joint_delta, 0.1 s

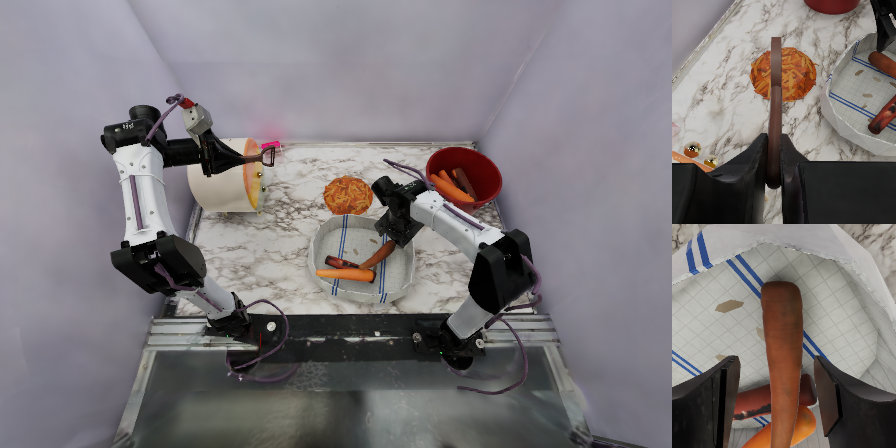R joints 34 99 78 -64 16 75, 276 -131 103, 22 -16 -96, -66 -75 -2, 56. L joints 24 95 109 -83 75 69, 344 288 354, 47 -84 -26, -88 -48 -2, 10. Camera -110 16 853, 49 3 -87, 7 -100 0

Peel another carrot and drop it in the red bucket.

R500504496492508500501 L500500500500500500490
